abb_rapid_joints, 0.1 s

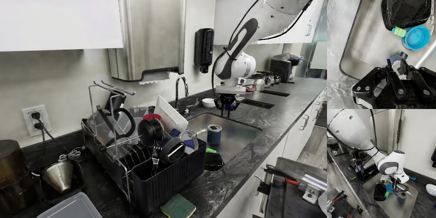R joints -27 20 -10 -123 4 143 34, 452 -342 96, -1 0 -100, 97 26 -1, 30. Camera 213 555 462, 56 -75 -35, -81 -59 -2
MoveAbsJ [-27.3,20.5,-9.9,-123.5,4.0,143.5,33.6], vmax, fine, tool0;
g_MoveTo 29.6;

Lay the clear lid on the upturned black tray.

MoveAbsJ [-29.8,28.3,-9.1,-115.4,6.3,143.3,32.1], vmax, fine, tool0;
g_MoveTo 30.2;
